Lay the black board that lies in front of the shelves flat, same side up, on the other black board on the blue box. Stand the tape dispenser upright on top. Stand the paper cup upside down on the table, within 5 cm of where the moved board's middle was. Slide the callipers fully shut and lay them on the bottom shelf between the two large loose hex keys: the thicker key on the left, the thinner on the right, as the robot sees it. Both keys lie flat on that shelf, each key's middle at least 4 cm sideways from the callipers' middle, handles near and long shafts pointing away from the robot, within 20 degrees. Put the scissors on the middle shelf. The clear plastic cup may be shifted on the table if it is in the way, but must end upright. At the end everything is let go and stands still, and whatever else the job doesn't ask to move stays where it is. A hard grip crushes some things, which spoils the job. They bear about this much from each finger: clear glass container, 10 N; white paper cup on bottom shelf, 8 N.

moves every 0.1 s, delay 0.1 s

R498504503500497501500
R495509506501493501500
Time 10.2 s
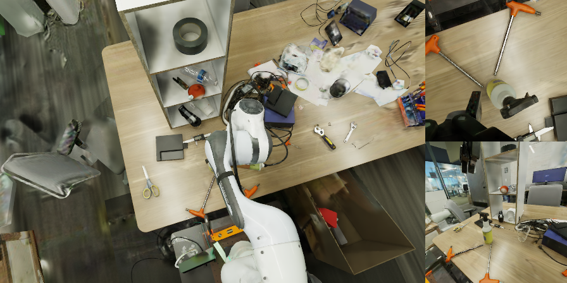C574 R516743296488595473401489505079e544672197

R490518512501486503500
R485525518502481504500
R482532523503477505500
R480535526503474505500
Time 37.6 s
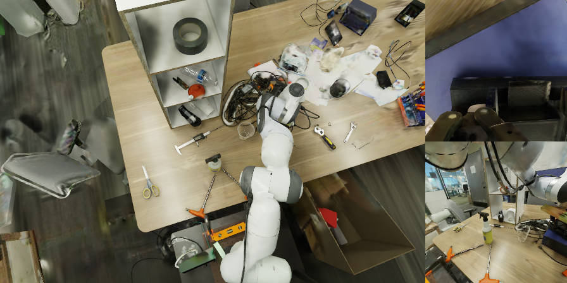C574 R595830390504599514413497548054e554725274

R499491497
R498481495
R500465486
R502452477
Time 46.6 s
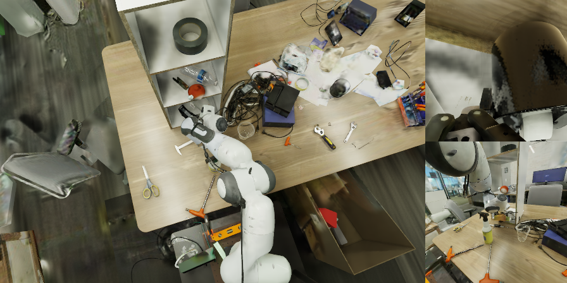C574 R472847382455581538428491432062e533727275

R502504499499501499460
R502505498499501499460
R502505498499501499460
R502505498
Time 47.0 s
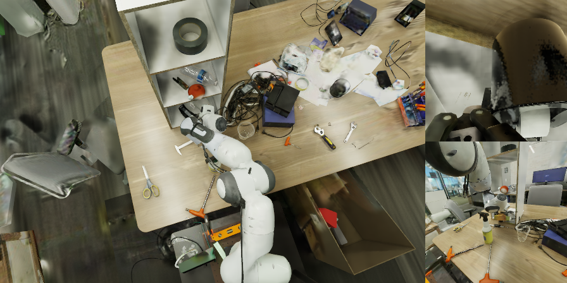C574 R472847382455580538428492431060e533727275

R502505498
R502505498
R502505498
R502500499
R503496499
R502491498
R502487498
R503487498
R502487498
R502487498
R502487498
R502487498
R502487498
R502488498
R501490497
R501494495
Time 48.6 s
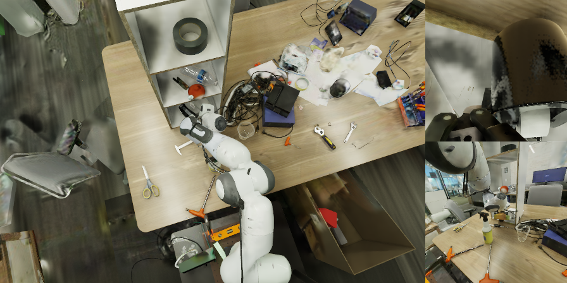C574 R472845383456581539427493432060e532726274

R501498495
R501501496
R500502498
hold
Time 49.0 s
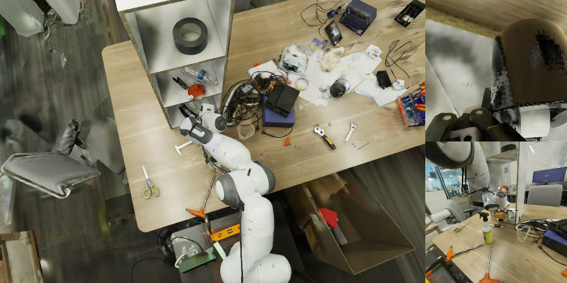C574 R472843381456581538427493432060e532724273

hold
hold
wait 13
R502494495500499501490
R504486490500497501490
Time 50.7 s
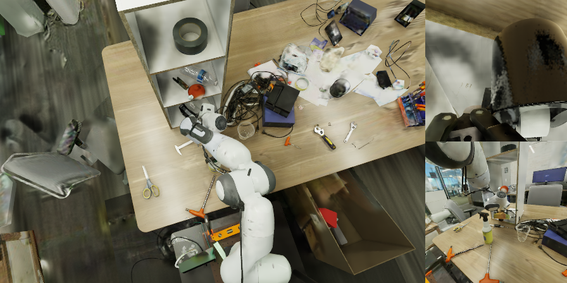C574 R472843381456581538427492432060e532723273

R508472481500495500490
R513461471500493499490
R521451463499493498490
R528446458499493497490
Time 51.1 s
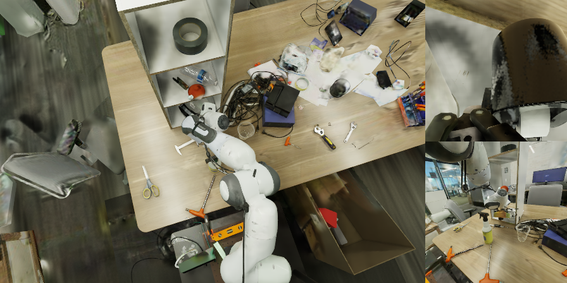C574 R473837380453580537429491430060e536719272

R541449457498496496490
R551454457498498496490
R557467463497502496490
R557478468497504496490
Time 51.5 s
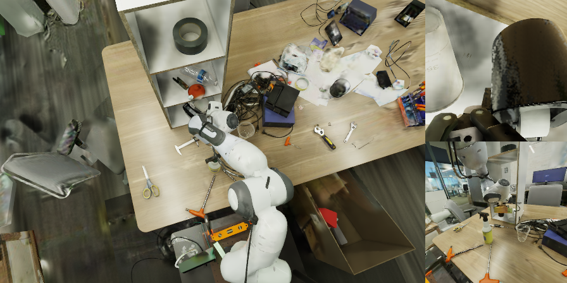C574 R483822374453581535431491428060e542705264

R555485474497506496490
R552490479497507496490
R551492483497508497490
R552492486497509497490
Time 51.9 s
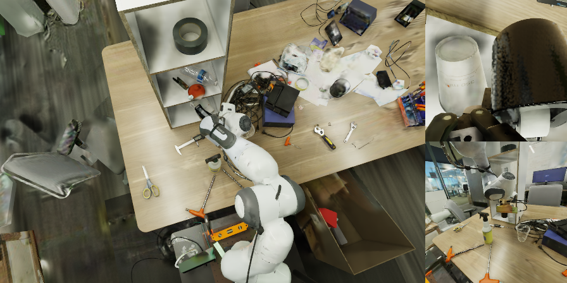C574 R499818369457583536427492432060e546698257

R539492488498508498490
R539492489498508498490
R541491489498509498490
R546491490497510498490
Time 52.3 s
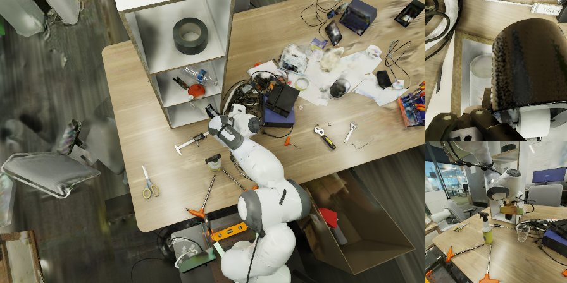C574 R511818369462585537422493437060e549695255

R538491490498509499490
R539491492498509499490
R541491494498509499490
R546490496498510499490
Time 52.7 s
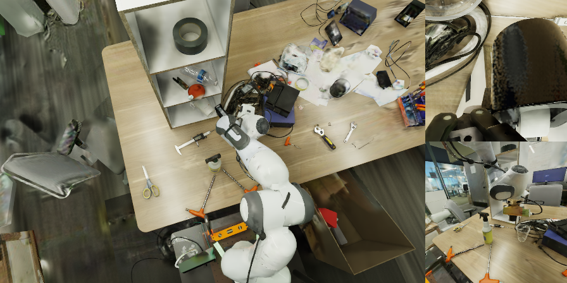C574 R523817368466586539418493444060e550693253

R537491495499509499490
R538491498499509499490
R540491500500509499490
R545490502500510499490
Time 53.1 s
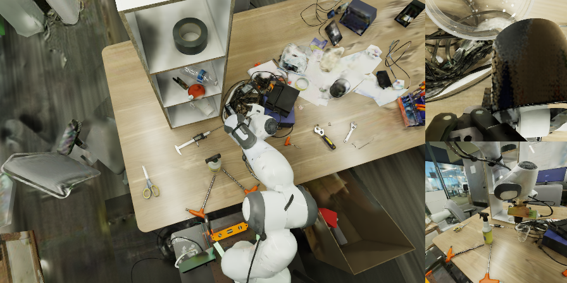C574 R535816369470586541413493450060e552693252

R537491502500508499490
R538490506500509500490
R539489510501509500490
R543489513501510500490
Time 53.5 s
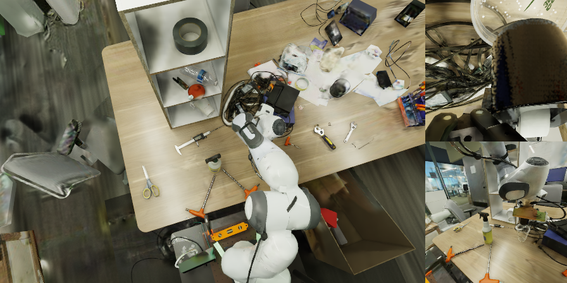C574 R547815371474587543410494458060e554692251

R534491511501508500490
R536493514501508500490
R537495518502509500490
R542496522502510500490
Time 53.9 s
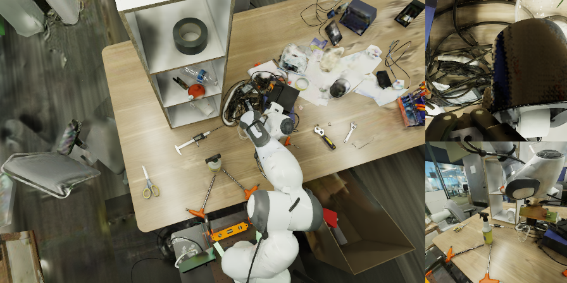C574 R557812373478586546406495465060e556693251

R534498519502508500490
R536498522503509500490
R537498525503509501490
R542496529504510501490
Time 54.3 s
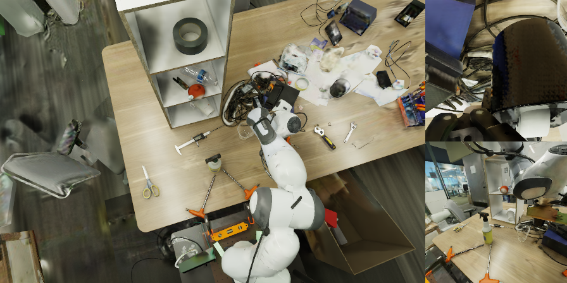C574 R567811378482585549404495472060e558695253

R535497525503508500490
R536498527504509500490
R537498528504509500490
R540497532504510500490
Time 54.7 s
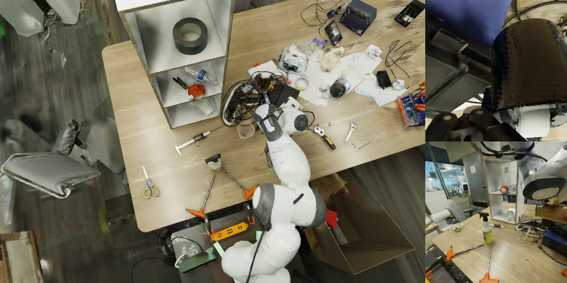C574 R578810384485584553402495480060e561698255

R534497527504509500490
R536497528504509500490
R537497529504509500490
R542497532505510500490
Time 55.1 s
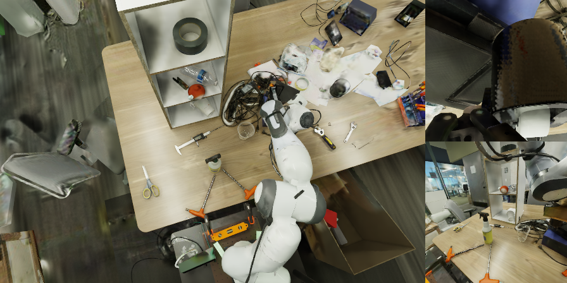C574 R587809390489582556401495487060e563702258

R534498527504508500490
R533504528504508500490
R529508527503507500490
R527510527503506499490
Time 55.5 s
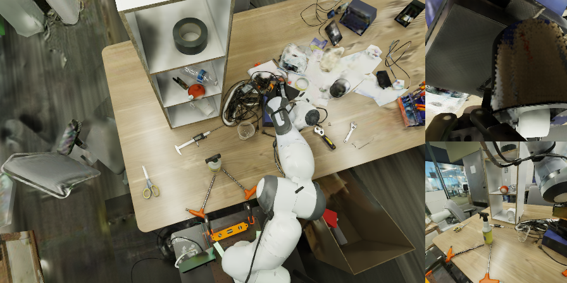C574 R597809396493580559400495495060e565708262

R523509524503505499490
R516511520502504499490
R511512516502503499490
R507512514
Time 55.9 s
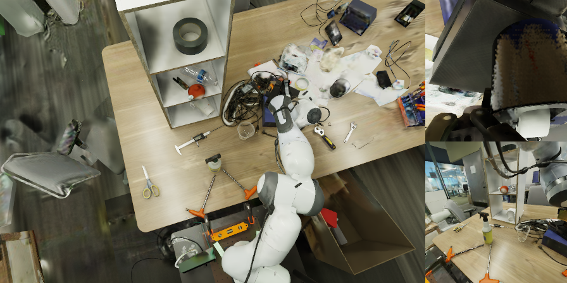C574 R602812401495579561400494498060e567713265

R506511512
R505508511
R504507510
R504507509
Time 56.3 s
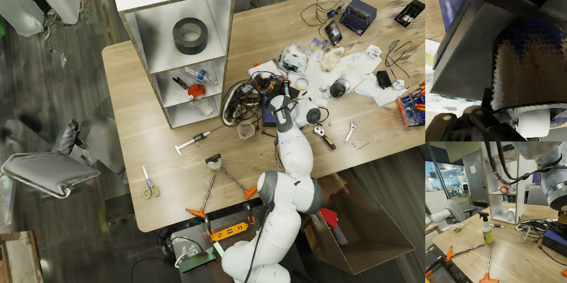C574 R603816402495579561400494499060e568717267

R503507508
R503506508
R503504507502501498490
R503501507502501498490
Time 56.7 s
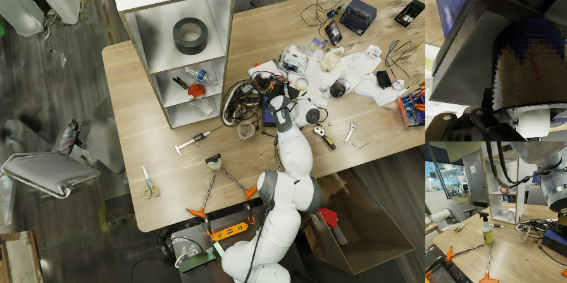C574 R603818402494580560400494499060e568719267

R504499507502501498490
R504498507502501498490
R504498507502501498490
R503499506502501498490
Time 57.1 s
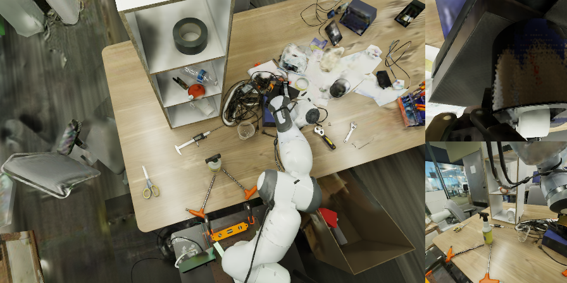C574 R603819403494580560400493499060e568719268

R503499505502501498490
R502500504502501498490
R501500503
hold
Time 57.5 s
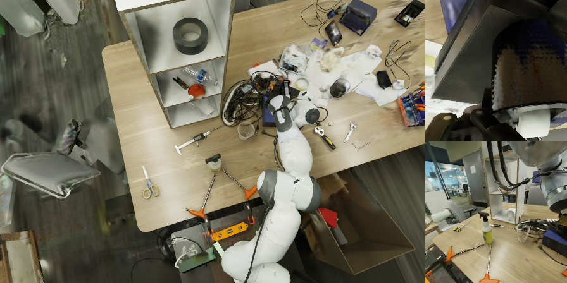C574 R604818404496579561400494500060e568720268

hold
hold
hold
hold
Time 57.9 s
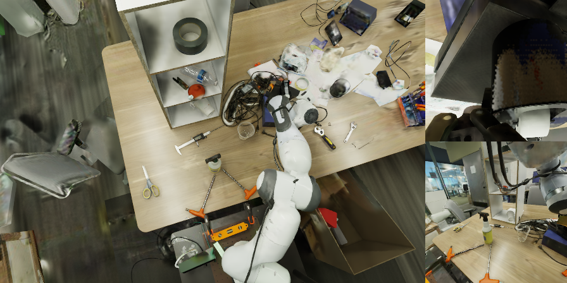C574 R604819404496578562400495500060e568720268

hold
hold
R500500499500500500520
R500500499500500500520
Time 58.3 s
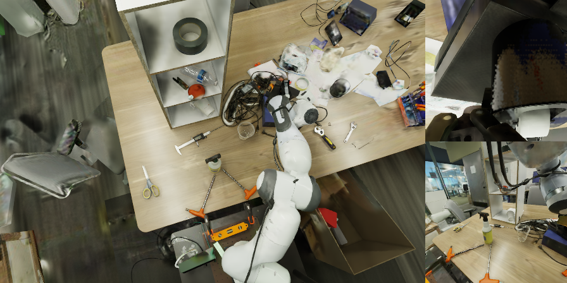C574 R604818404496578562400496500060e568720268

R500500499500500500520
R499502498499500501514
R498505495498500501506
R497506495
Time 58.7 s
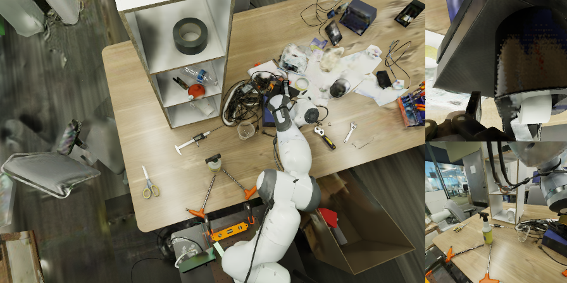C574 R604817405497578563400496500080e568720268

R497506495
R497506495
R498505496
R499503497
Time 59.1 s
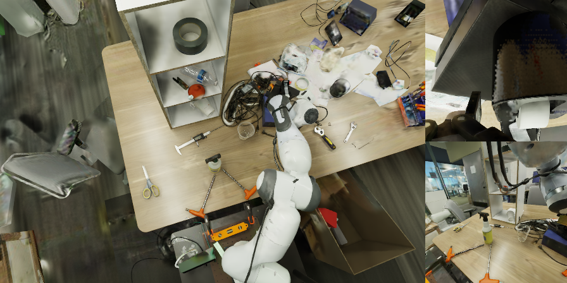C574 R604818405497578563400496500080e568720268

R500501498
hold
R500490497
R500481494
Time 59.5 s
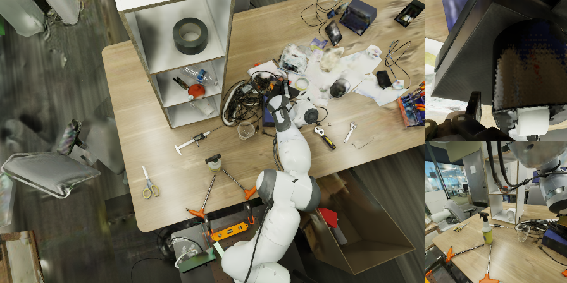C574 R604819404497579562400496500080e568720268

R499468491
R499457486
R495444485
R492435484
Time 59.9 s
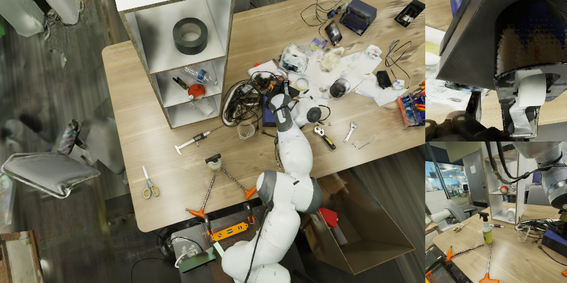C574 R605811404497578562400496500080e567715266

R483436478500505504500
R477440472501510507500
R472460463502515510500
R471475458503518512500
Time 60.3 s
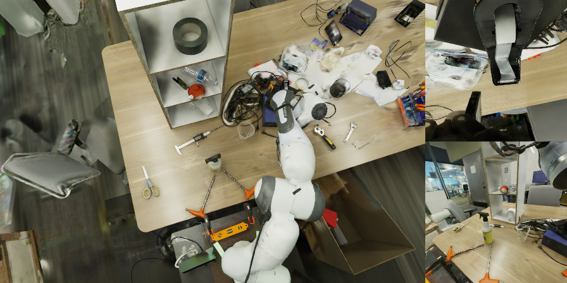C574 R601792401496576564401490505080e563704259

R469489456503519511500
R466497456503518510500
R468499462502515507500
R465503469500508501500
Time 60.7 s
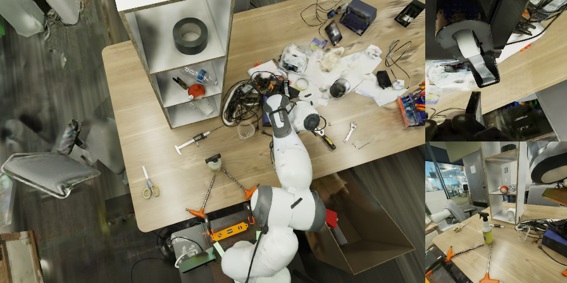C574 R591788391498574567405477522080e558694252

R463505475499502496500
R459508480499498494500
R469505485499498494500
R469506488499495492500
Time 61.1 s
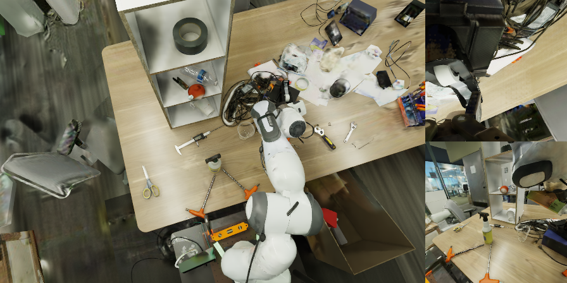C574 R579791385499575566406477524080e554691249

R468507490498493490500
R464510491498491488500
R473507493499493489500
R470507494499492489500
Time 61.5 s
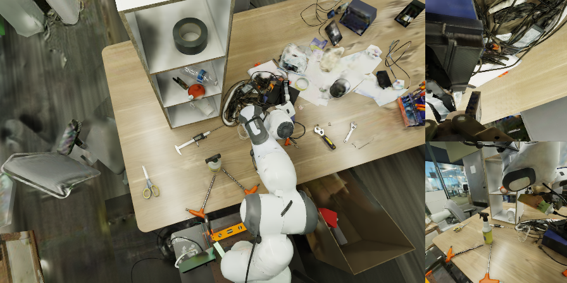C574 R568795382499577564403484517080e549690249

R469508494498491488500
R464510494498490487500
R472507495499493490500
R469508496499493490500
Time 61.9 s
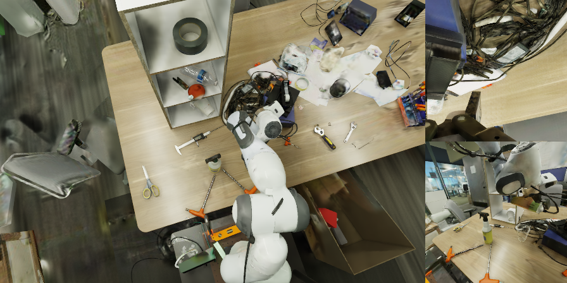C574 R558799381500579561401494508080e543690249

R469510496499491489500
R464512497499490488500
R471510498499492490500
R469512499499492490500
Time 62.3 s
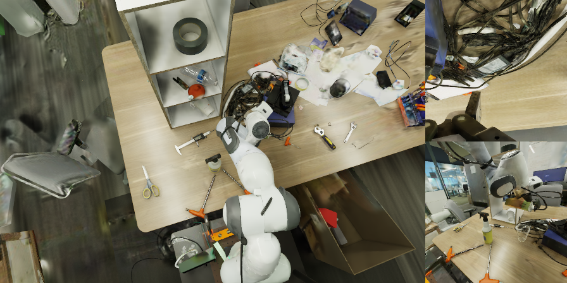C574 R547802378501581558400502499080e536690249

R467514500499491489500
R462516500499489488500
R470514501499491490500
R468515501499491490500
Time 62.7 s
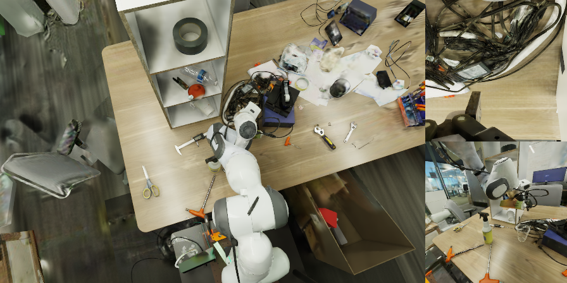C574 R537806377503583556401511490080e528692249

R467515501499490489500
R461517500498489488500
R468514501498491491500
R466516501498491491500
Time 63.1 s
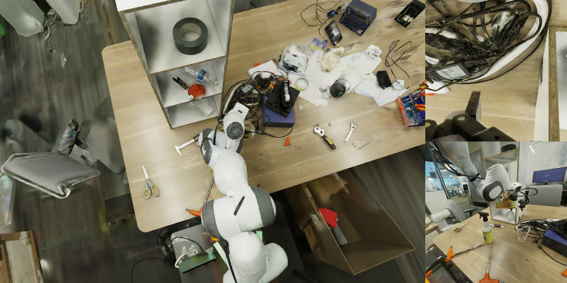C574 R526809375506583555404520480080e520694249

R465516502497490490500
R460518503497489488500
R467514505498491490500
R464515506499490490500
